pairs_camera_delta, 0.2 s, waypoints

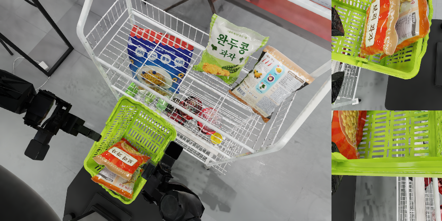R -49 213 857, -10 2 99, 85 53 8, 7. L -265 92 787, 27 39 88, -85 -34 41, 53. Camera 749, 0 -28 -96

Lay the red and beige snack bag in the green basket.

R: position x=+4 y=+4 z=+1 rotation rx=-0.5 ry=-0.7 rz=-1.9 grip=-7 | L: position x=+9 y=-11 z=-1 rotation rx=+2.9 ry=+0.2 rz=+5.1 grip=-1
